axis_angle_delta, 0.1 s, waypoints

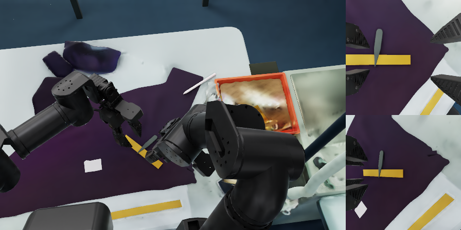R 357 -175 159, 28 28 -92, -71 71 0, 43. L 434 -101 67, -25 -26 -93, -70 72 -1, 39. Camera -15 -182 1212, 41 -5 -91, -12 -99 0

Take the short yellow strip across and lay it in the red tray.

right position: 0.1 0.0 0.1; rotation: 0.67 -0.04 -0.75 0.1; gripper: 4.4
left position: -0.2 0.0 -4.4; rotation: -0.05 0.97 -0.22 1.1; gripper: 4.2
